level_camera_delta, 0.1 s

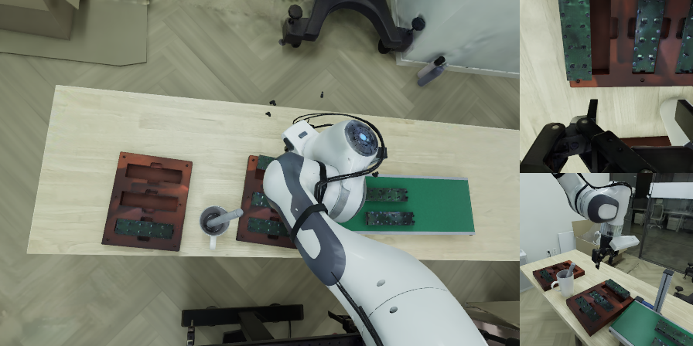R 201 806 164, -17 98 -1, -14 -3 -99, 76. Camera 1004, 18 96 20, 98 -18 0

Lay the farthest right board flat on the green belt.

R524532545503501490501
